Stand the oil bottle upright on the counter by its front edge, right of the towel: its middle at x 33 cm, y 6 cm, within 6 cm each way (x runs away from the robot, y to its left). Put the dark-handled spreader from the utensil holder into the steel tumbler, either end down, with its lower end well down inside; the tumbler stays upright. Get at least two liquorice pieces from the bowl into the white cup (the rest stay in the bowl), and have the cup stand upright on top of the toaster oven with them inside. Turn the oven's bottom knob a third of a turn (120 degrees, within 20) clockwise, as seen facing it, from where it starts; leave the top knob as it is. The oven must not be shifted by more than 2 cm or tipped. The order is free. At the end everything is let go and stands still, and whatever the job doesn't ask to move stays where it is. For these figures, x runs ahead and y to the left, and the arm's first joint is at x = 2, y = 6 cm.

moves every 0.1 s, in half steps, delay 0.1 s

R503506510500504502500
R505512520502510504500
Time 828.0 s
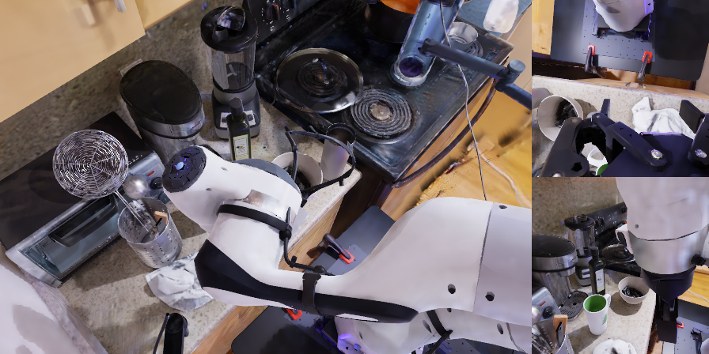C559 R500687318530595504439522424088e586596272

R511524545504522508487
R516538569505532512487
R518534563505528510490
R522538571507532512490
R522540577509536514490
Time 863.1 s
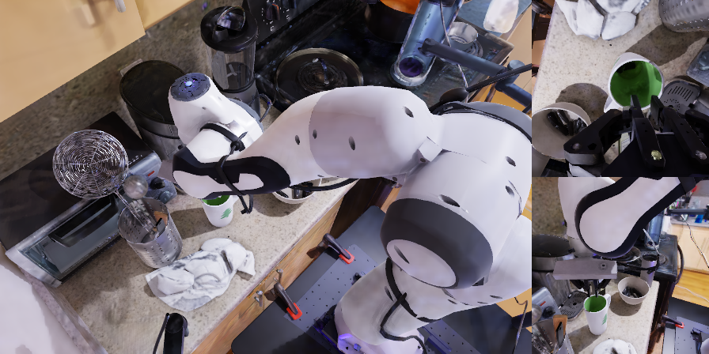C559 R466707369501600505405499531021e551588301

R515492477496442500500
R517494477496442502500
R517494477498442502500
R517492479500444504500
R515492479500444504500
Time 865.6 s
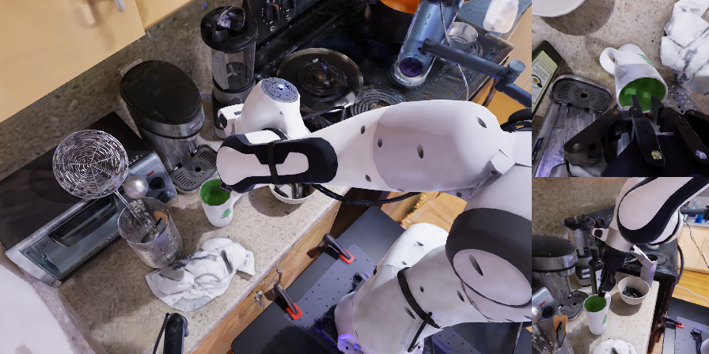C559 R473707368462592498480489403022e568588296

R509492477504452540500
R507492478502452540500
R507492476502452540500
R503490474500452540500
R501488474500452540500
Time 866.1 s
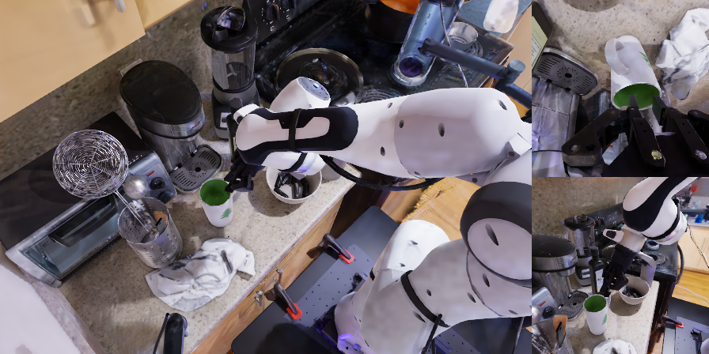C559 R476708367447584486511491401027e573589300

R497484478500452542500
R495482482500452542500
R493486488502452542500
R494490492502454540500
R492494494502456538500
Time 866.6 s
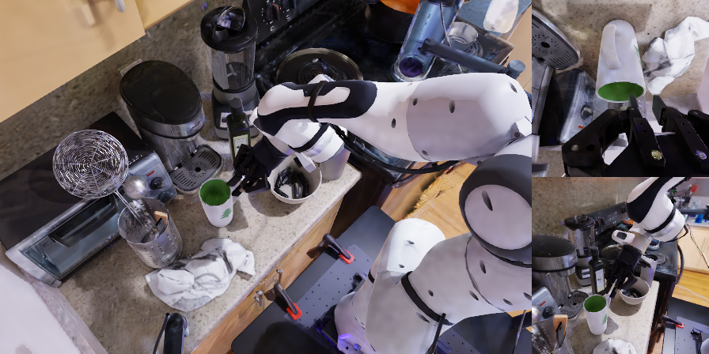C559 R478707364437571469541496409027e575589305

R490494499504464530500
R488496501503472526500
R484494503503482518500
R484492501501490514500
R484490501501494512500
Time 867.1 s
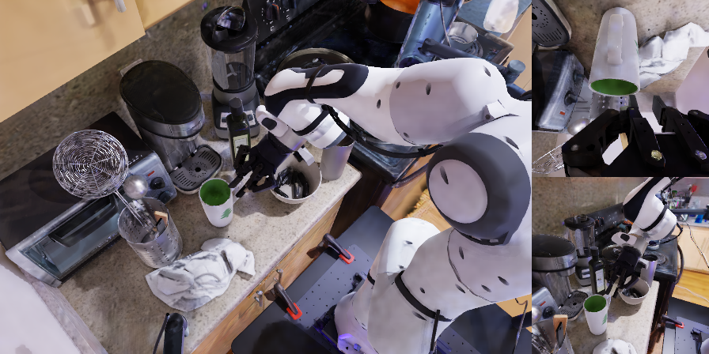C559 R479708363436564457558503418027e569589310

R484486499499498512500
R484486499499498512500
R486486499499500512500
R490490501501500510500
R494494500
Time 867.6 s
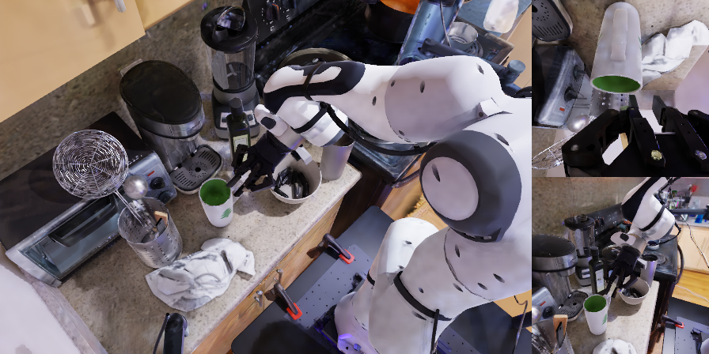C559 R478707364434562456559505419027e567589311

R496496498
R498498498
hold
hold
hold
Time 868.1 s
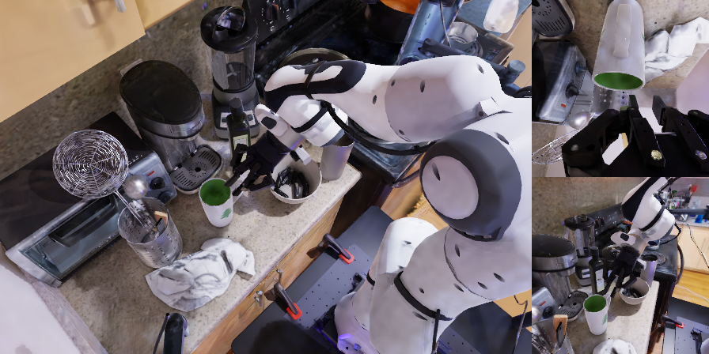C559 R477706364433560456559507419027e567589311

hold
R496504496
R491508490
R479522483
R470536474
R470550472
R475560475
R483560485502500494500
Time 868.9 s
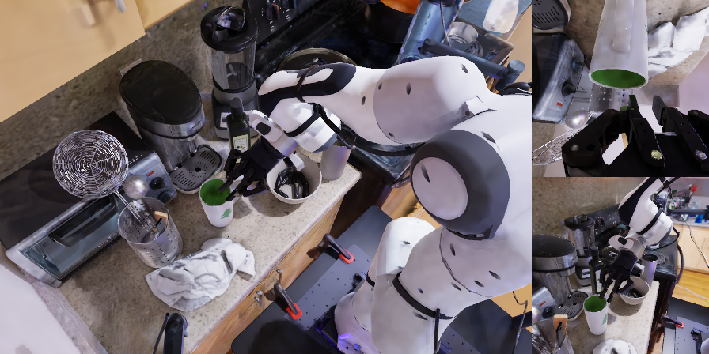C559 R472708360432558455559507419027e564589312

R489558491504500494500
R494548496504500494500
R496538498504500494500
R496526500504500494500
R496516502
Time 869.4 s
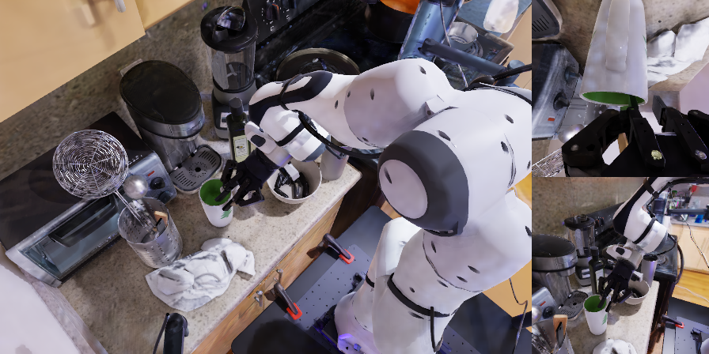C559 R471716358433559455559506419027e556590314

R496510502504500496474
R496510504504500498474
R498510502504500498477
R498510502502500496487
R500510502502500496492
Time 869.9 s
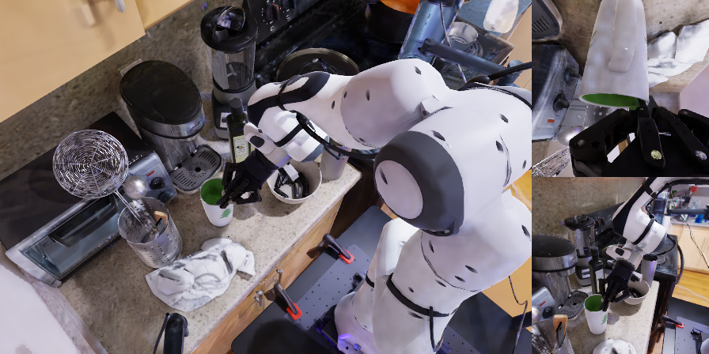C559 R470716358433559455559506419008e555590314

R500510502502500496492
R502510502502502496492
R504510504
R506510504
R508510502
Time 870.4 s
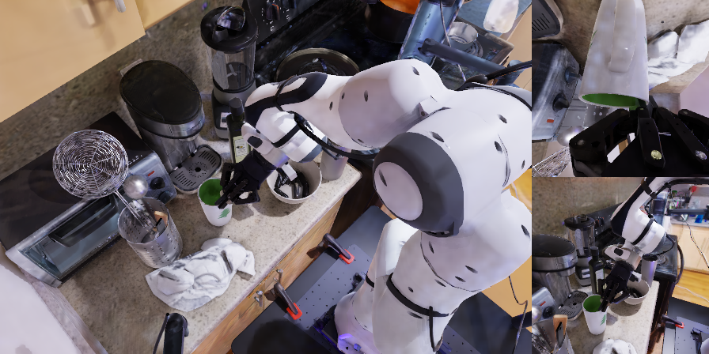C559 R469716358433560456559507420008e554590314

R508510502
R508502502
R508496502
R508480502
R508464502
R510458501
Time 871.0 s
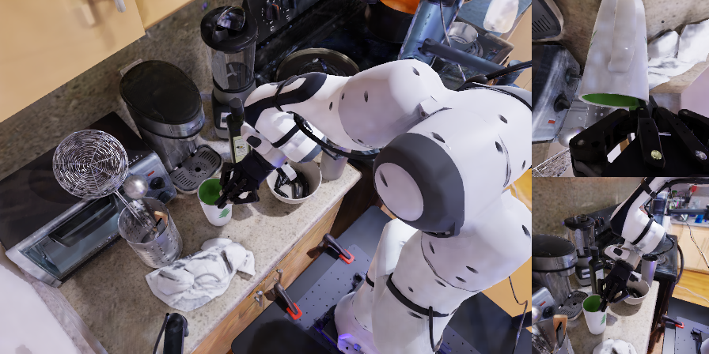C559 R469716358433560456558506419008e555590314

R510450499
R508452496
R504452492496498506492
R503454490496498508492
R501456490496498508492
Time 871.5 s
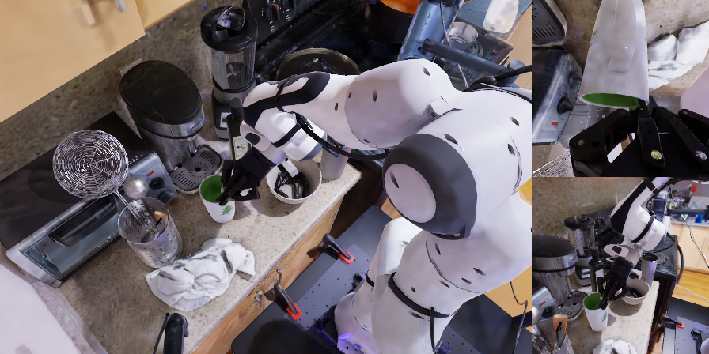C559 R470715359435563458558505419008e557589313

R501456488496498508492
R501456488496498508492
R499458490496498508492
R500462492496498508492
R498470492498498508492
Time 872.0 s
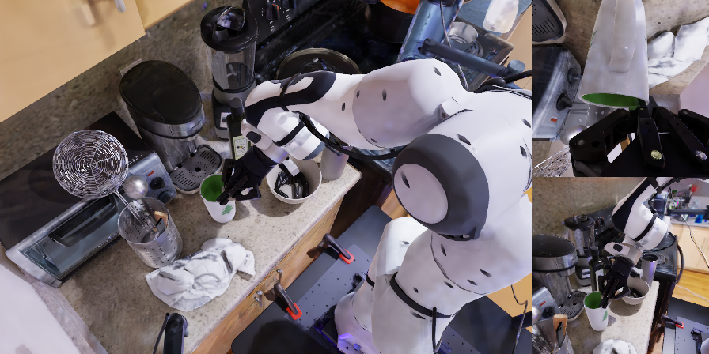C559 R471713359435563457559505419008e560589312

R498482494
R498494496
hold
R500506502
R500506504
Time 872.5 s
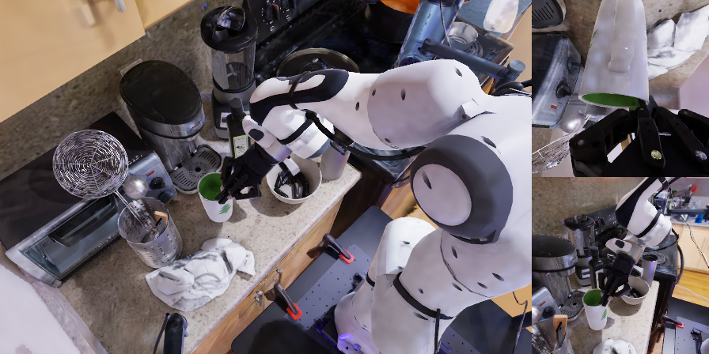C559 R470709358433560456559507419008e564589311

R500506504
R500506504
R500506504
R500506504
R500504504
R498502504
R496500504
R496500504
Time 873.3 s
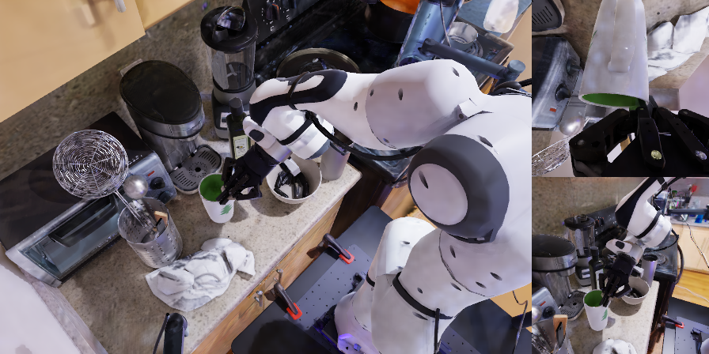C559 R471710358433560456559506419008e563589311

R496498504
hold
hold
hold
hold
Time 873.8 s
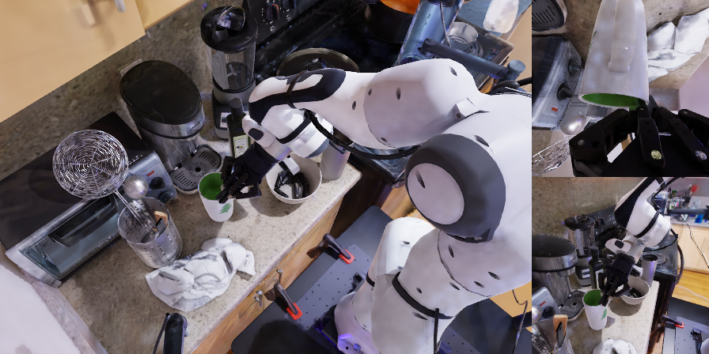C559 R470710358434560456559506420008e564589311

hold
R496484496500502500492
R494466496
R490422493500506500492
R483382489498510500492
R479346487500514502492
R479328489502516502492
R483322491502518502492
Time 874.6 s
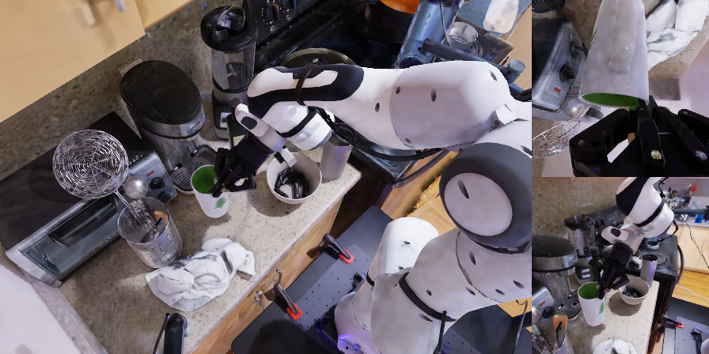C559 R467696357434561455559505419008e573589308

R487324491502518502492
R487330489502518502492
R487336485502518500492
R481348481500516498492
R475360477500514498492
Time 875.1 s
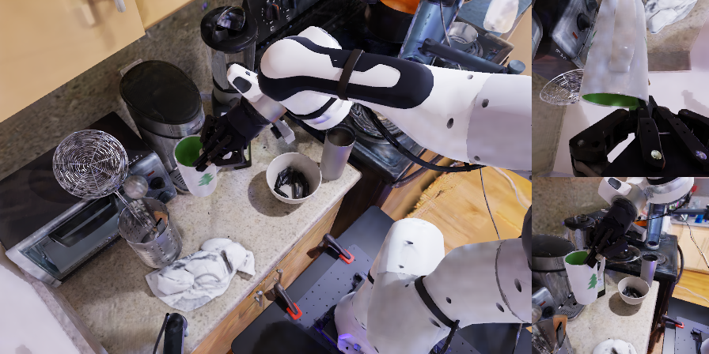C559 R463665356429559461552507415008e590593298

R454406468500512496492
R438448461500510496492
R432480460500508494492
R418500460500510496492
R406506463500510498492
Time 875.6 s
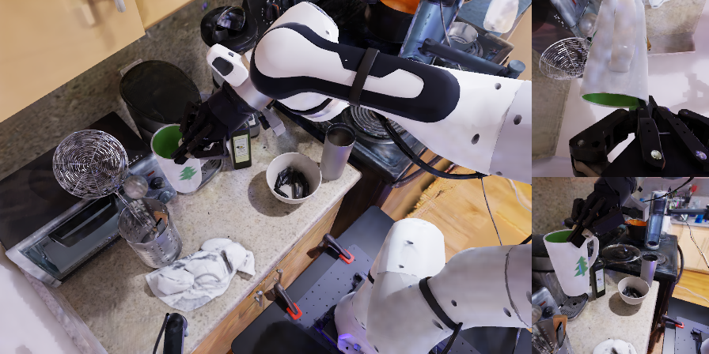C559 R455650348429560463550506414008e592594294

R398510462500510500492
R414508473500510500492
R414508473500510500492
R410506471498510502492
R402506465498512502492
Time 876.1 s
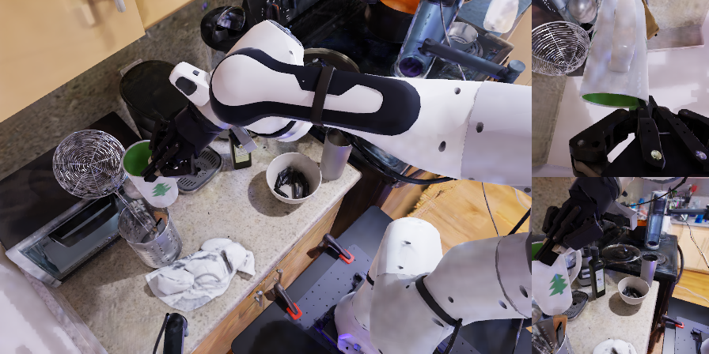C559 R442653341430561464550506413008e585591297

R416504473498510502492
R414508471500510500492
R412508471500510502492
R402508465500512502492
R418506472500510502492
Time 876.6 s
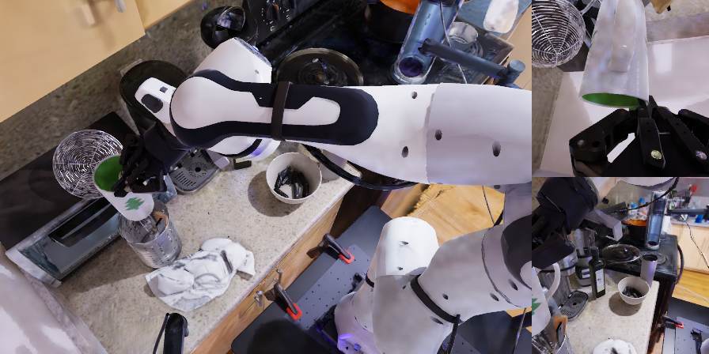C559 R429654333429561465549506413008e577589299

R414510471498510500492
R410510469498510500492
R402510465498512502492
R416508473500510502492
R411510479500514500492
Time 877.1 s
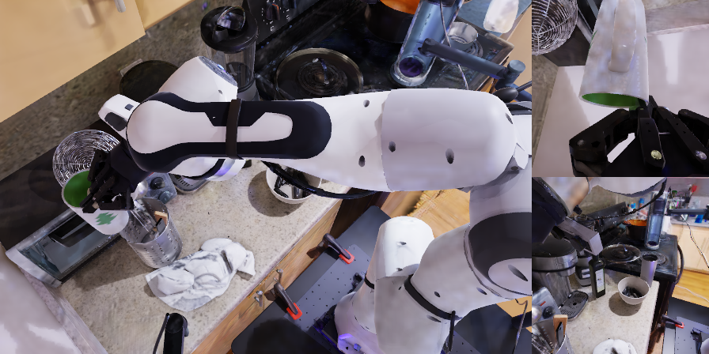C559 R416656326429561465548506413008e567588301

R403508487498518500492
R393508490498520502492
R386508500498526502492
R383508513498530502492
R381506523498532500492
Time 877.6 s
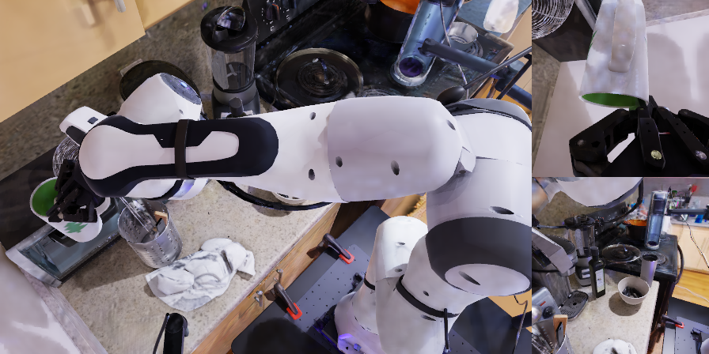C559 R401658323426561470542506409008e554588301

R405504521498526500492
R405504525498528502492
R403504527500530502492
R403504527500530502492
R413504521500526500492
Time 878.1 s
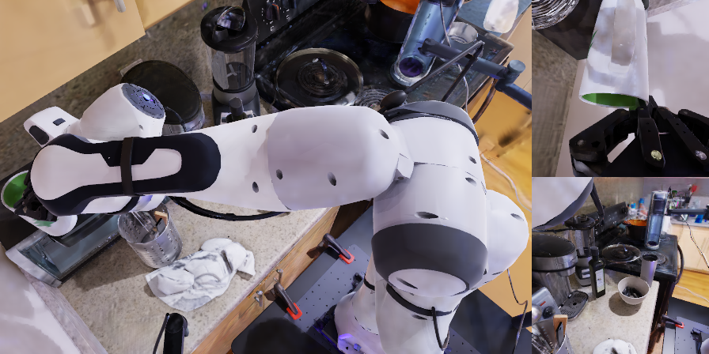C559 R386658327423560481528506404008e541590301

R421508518500524500492
R431510518502522500492
R441510517502518502492
R449508515502516502492
R457508512500514502492
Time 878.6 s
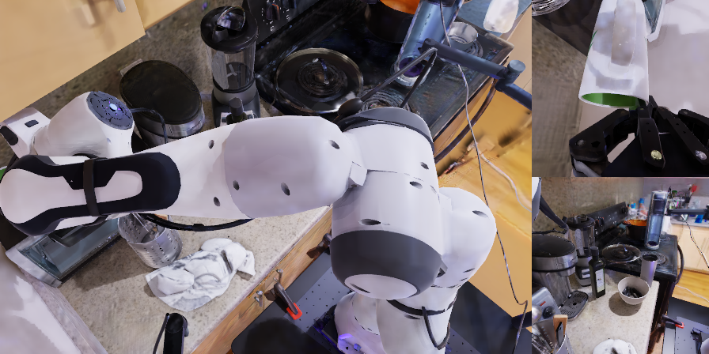C559 R375659330422561488519505402008e531594302

R466506510500514502492
R474510505500512502492
R480516505502510502492
R484520503502508502492
R486520503502508502492
